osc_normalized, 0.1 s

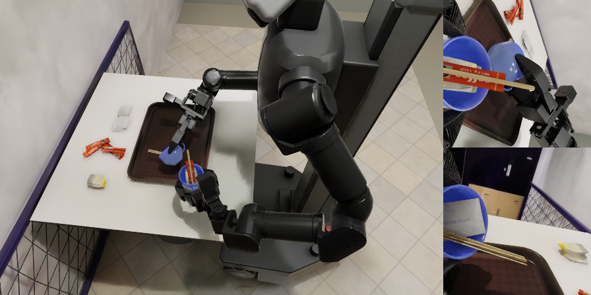R 396 85 97, 32 88 -36, 20 -43 -88, 84. L 295 160 113, 56 -75 -34, -80 -60 0, 84. Camera 93 697 1053, 10 -58 -81, -99 -16 0

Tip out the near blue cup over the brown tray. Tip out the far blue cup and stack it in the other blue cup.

[0.002, -0.005, 0.000, 0.101, 0.254, -0.099, -0.51, 0.000, 0.000, 0.000, 0.000, 0.000, 0.000, -0.50]
